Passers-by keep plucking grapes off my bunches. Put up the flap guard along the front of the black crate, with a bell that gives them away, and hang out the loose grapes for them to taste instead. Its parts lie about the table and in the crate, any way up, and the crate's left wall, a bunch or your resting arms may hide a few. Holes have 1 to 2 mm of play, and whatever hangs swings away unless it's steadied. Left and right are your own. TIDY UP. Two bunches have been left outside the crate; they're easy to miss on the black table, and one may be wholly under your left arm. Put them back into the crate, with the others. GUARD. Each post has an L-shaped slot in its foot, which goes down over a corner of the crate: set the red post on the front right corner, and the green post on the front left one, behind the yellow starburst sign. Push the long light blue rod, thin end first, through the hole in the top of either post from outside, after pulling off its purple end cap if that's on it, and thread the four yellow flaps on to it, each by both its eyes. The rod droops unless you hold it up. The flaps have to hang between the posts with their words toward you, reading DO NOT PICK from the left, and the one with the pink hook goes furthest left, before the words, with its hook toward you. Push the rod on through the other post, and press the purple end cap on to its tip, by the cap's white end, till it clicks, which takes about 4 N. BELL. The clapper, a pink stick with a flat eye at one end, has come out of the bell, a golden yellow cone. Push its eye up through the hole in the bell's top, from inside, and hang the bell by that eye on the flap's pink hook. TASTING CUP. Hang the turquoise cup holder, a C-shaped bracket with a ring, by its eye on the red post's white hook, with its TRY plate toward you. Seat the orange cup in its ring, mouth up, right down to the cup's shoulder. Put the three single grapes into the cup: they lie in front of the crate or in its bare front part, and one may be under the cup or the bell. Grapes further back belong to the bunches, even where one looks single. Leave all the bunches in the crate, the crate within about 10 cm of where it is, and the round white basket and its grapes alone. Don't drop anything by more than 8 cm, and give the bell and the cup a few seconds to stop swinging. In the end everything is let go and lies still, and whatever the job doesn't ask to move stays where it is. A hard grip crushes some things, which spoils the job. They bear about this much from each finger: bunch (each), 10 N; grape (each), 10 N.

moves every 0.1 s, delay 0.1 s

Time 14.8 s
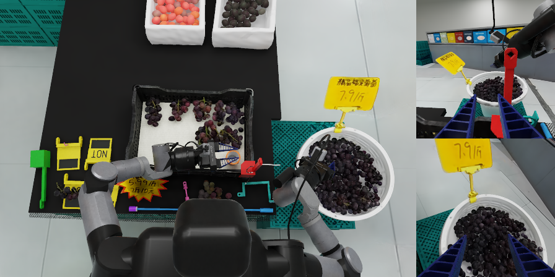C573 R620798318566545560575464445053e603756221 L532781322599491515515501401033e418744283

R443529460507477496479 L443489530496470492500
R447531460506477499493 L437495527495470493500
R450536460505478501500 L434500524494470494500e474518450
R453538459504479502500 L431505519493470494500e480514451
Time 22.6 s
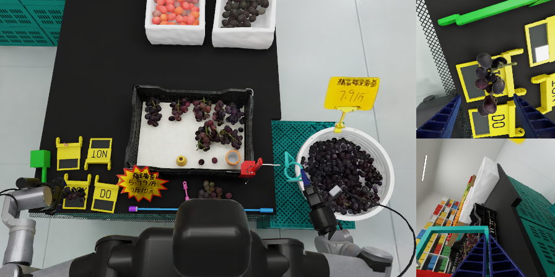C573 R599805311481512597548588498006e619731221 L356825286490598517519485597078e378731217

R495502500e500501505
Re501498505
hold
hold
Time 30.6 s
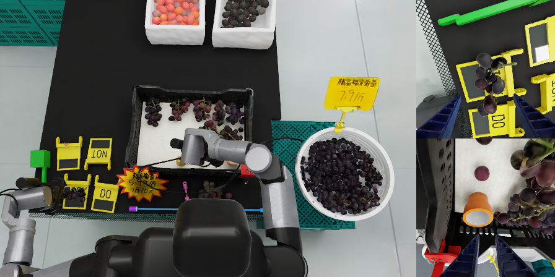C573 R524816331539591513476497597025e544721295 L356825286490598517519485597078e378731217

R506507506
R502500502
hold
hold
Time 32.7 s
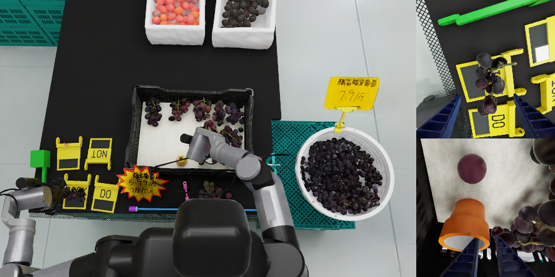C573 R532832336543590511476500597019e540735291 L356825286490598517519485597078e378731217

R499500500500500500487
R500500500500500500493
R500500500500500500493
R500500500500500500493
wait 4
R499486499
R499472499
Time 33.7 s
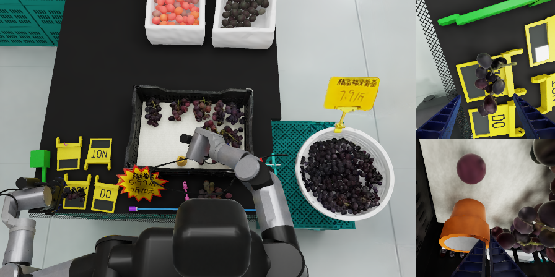C573 R533832335543590511476500597008e540734291 L356825286490598517519485597078e378731217

R497457502
R497451501
R497454504504506504493
R497462506509513508493
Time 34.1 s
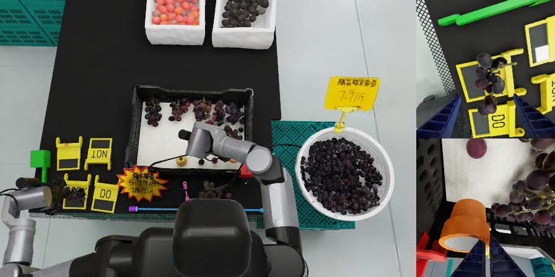C573 R533815335543590510478499598008e547724295 L356825286490598517519485597078e378731217

R498474507512519510493
R498484507512522511493
R498490506511524512493
R499492505511524512493
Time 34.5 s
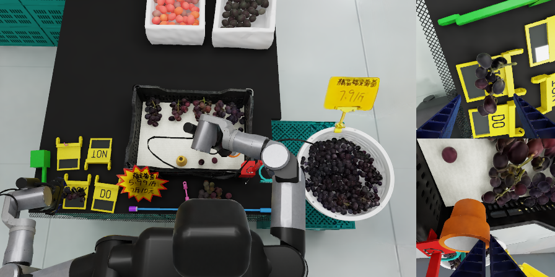C573 R532806338533593515509481598008e555718297 L356825286490598517519485597078e378731217

R499495504509525511493
R499497503508525511493
R501499503506527510493
R502501503505527510493
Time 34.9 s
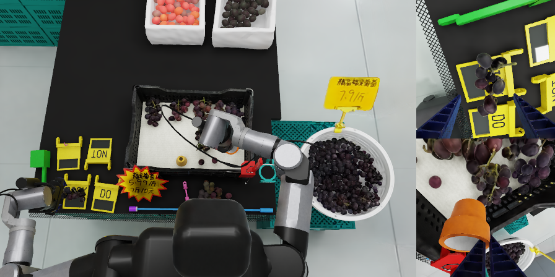C573 R532804340525596516548473583008e562717296 L356825286490598517519485597078e378731217

R504501504503528509493e509509497
R507500505501528508493e508509498
R510497507500529508493
R514493509499529508493
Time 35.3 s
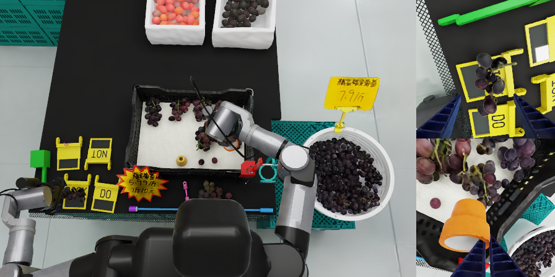C573 R534804341518598511580479556007e565719295 L356825286490598517519485597078e378731217

R523489511498529508493
R529486511497529508493
R539484508497530508493
R544483505497530509493
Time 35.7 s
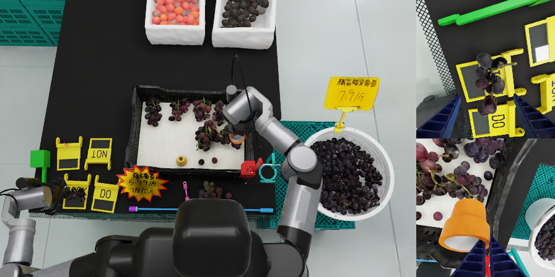C573 R544800345509600502598490518007e571718294 L356825286490598517519485597078e378731217

R552484498496529510493
R556485493496528510493
R559490484496528510493
R558494477495528511493
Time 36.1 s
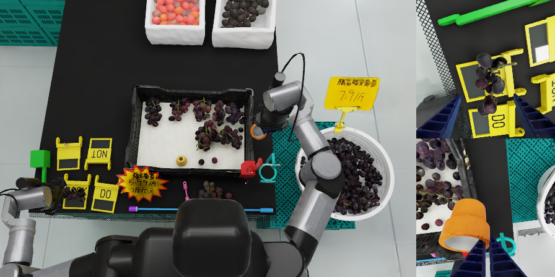C573 R565793343495600496597504477007e585716288 L356825286490598517519485597078e378731217

R553500467494528510493
R547504461494528510493
R534509454493527509493
R524512450491527508493
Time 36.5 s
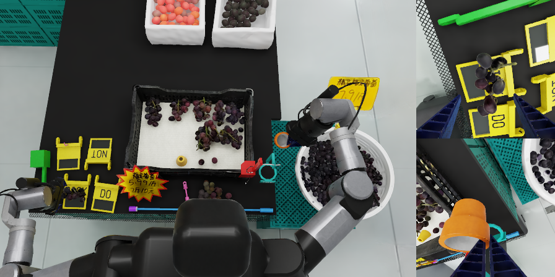C573 R586794329477597493578514439007e604715274 L356825286490598517519485597078e378731217

R506514446490526507493
R496516443489526506493
R483515445489522505493e521493457
R478514449489521504493e515491463
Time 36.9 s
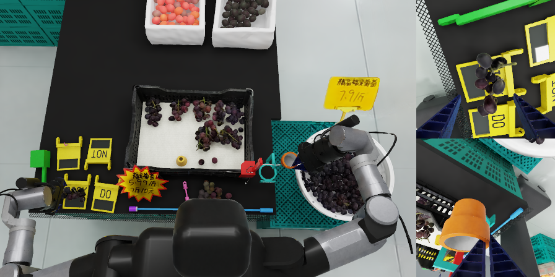C573 R588799308465593491546509412007e616713256 L356825286490598517519485597078e378731217

R475510460492517504493
R480509466493513502494
R488505481496507501494
R496502492
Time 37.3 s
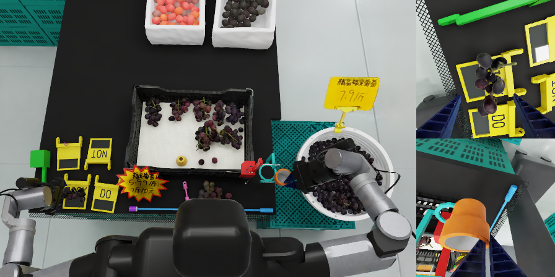C573 R580804293459591490524501403007e620709246 L356825286490598517519485597078e378731217

hold
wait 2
R493500506
R487500512499499500494
R483500517
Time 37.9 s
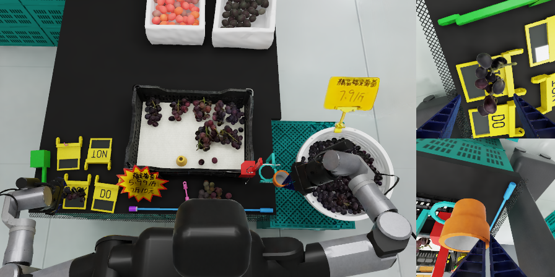C573 R578804294459590489523499403007e620710246 L356825286490598517519485597078e378731217

R484500518
R483500517500499501494
R483500516
R489504512
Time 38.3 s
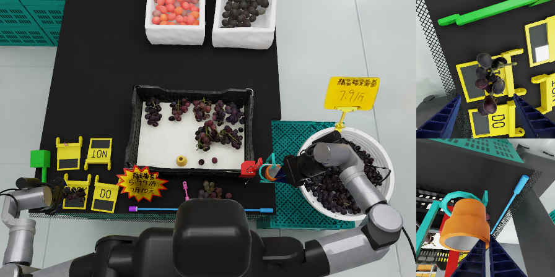C573 R571804300458590488524499403007e618715252 L356825286490598517519485597078e378731217

R495507506
R499511502
R499512501
R500513500
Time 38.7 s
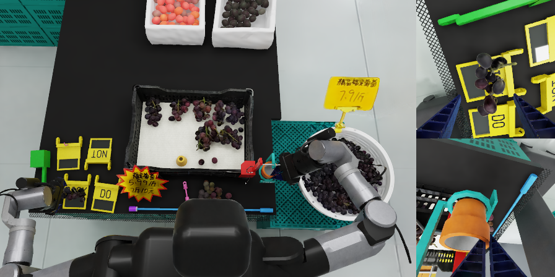C573 R568807303458590488525499403007e616718255 L356825286490598517519485597078e378731217

R501512500
R501511500
R500506500
R500505499
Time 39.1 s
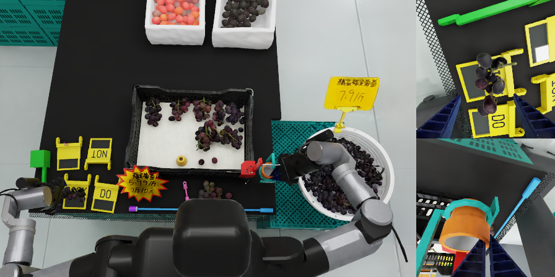C573 R569811303458590488525499403007e616721255 L356825286490598517519485597078e378731217

R500506500
R500508500
R500507500
R500507500
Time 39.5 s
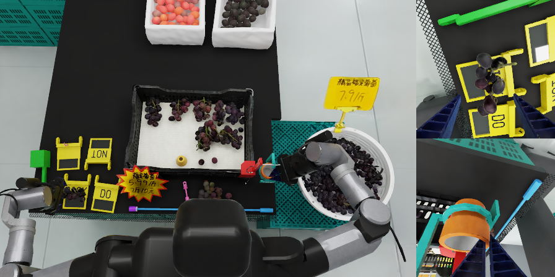C573 R568814303458590488525499403007e615722256 L356825286490598517519485597078e378731217

R501505500
R501502500
hold
hold
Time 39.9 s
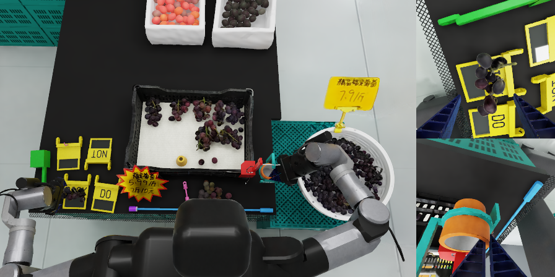C573 R569815303458590488525499403007e615723256 L356825286490598517519485597078e378731217

hold
R500501500499500500514
R500501500499500500514
R499500500500500500511
R500499500
hold
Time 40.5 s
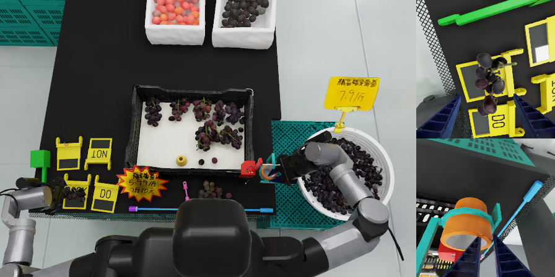C573 R568815303458590488525499403020e615723256 L356825286490598517519485597078e378731217

hold
hold
R507484502
R514469504
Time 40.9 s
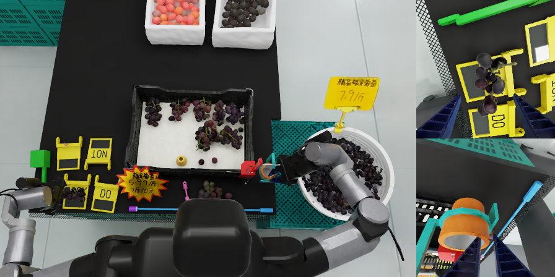C573 R569814302458590487525498403020e615723256 L356825286490598517519485597078e378731217

R521469525505494496500
R524478539508488493500
R512485557511483491500
R501492566512480490500
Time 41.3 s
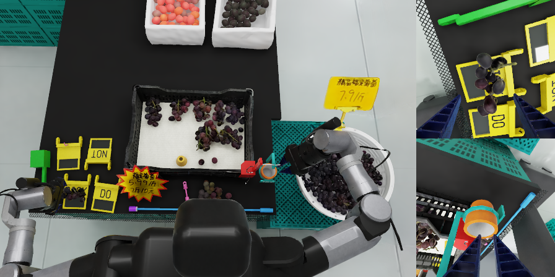C573 R578804313466593489537502407020e612719262 L356825286490598517519485597078e378731217

R474493561511478493500
R459493551509479494500
R443495532507478496512
R437496516505479498512
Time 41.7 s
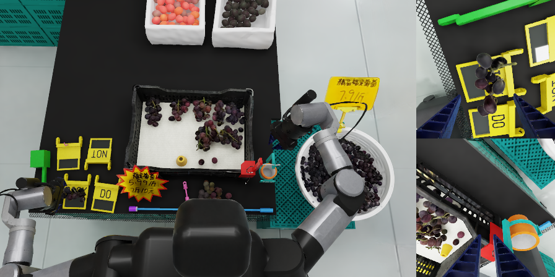C573 R566802335479598494564510424022e597722279 L356825286490598517519485597078e378731217

R436505497504481496519e473511515
R438512486504483492513e474514512
R437524486504484492507
R440531492505485492500
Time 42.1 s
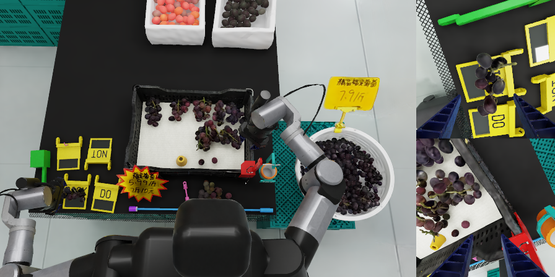C573 R541806335489599496582507443042e585726287 L356825286490598517519485597078e378731217

R446538490506484494500
R450542486506483495500
R459542481506484495500
R465539480505486496500
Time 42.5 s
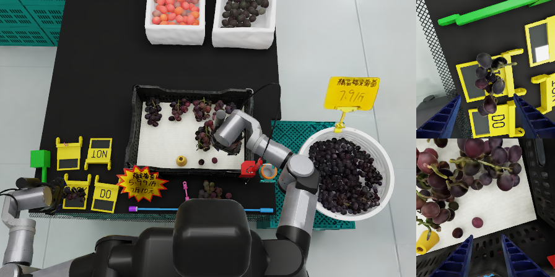C573 R519821331498600504593503464042e570734290 L356825286490598517519485597078e378731217

R482522487503492498500
R494507495
hold
hold
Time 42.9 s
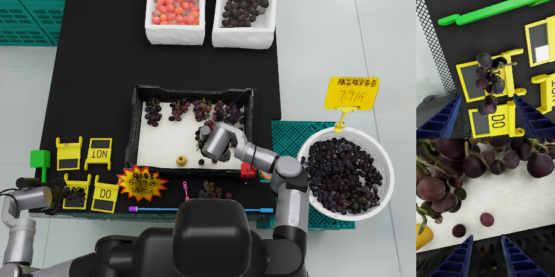C573 R513829327500600508596502473042e564738290 L356825286490598517519485597078e378731217

hold
R500511501
R500520502
R502522500
R502513500
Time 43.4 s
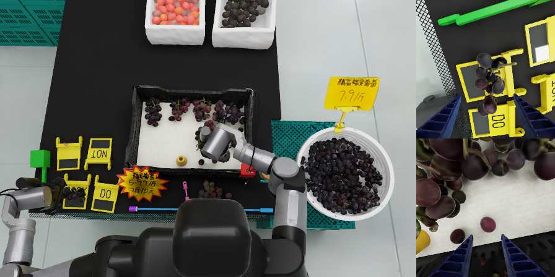C573 R513834327500600508596502473042e562740289 L356825286490598517519485597078e378731217

R501510500
R500510501
R500511500
R501509500
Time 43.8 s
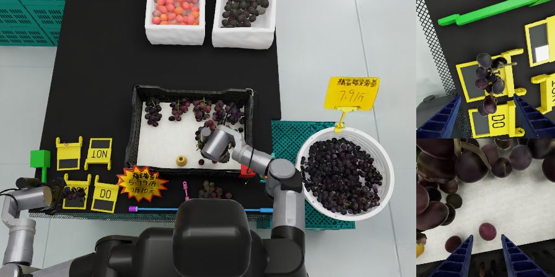C573 R513838328500600508596502473042e560742288 L356825286490598517519485597078e378731217

R500508500
R500506500
R500504500500500500495
R501503500500500500495
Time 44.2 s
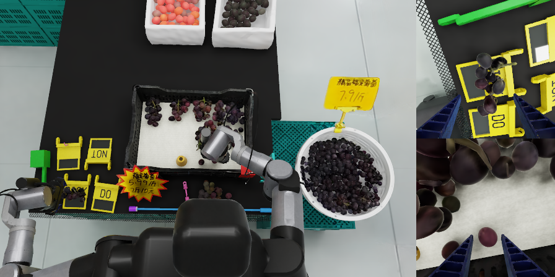C573 R513841328500600508596502473042e559743288 L356825286490598517519485597078e378731217

R500502499499500500495
R500502499499500500495
R500502500500500500495
R500501500500500500495
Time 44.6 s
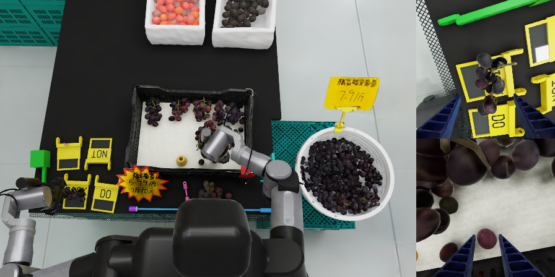C573 R513841328500600507596502473035e558743288 L356825286490598517519485597078e378731217

R499502499500500500495
R500502499500500500495
R500502499500500500495
R500502500500500500495
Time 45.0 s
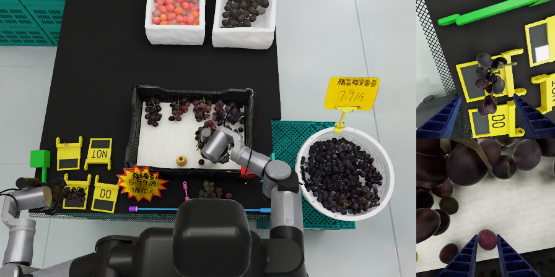C573 R513842328500600507596502473029e558744288 L356825286490598517519485597078e378731217

R500502500500500500495
R500502500500500500495
R500502500500500500495
R500501499500500500495
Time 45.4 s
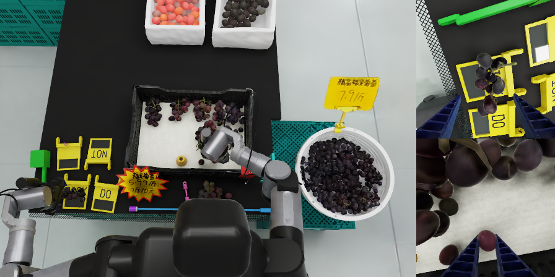C573 R513842328500600508596502473023e558744287 L356825286490598517519485597078e378731217

R500501499500500500495
R500501499500500500495
R500501499500500500495
R500501499500500500508
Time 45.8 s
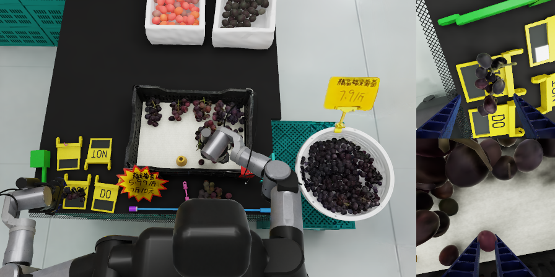C573 R513842328500600508596502473021e558744288 L356825286490598517519485597078e378731217

R502481500
R503461501
R514448514508494499500
R525447522514490497500
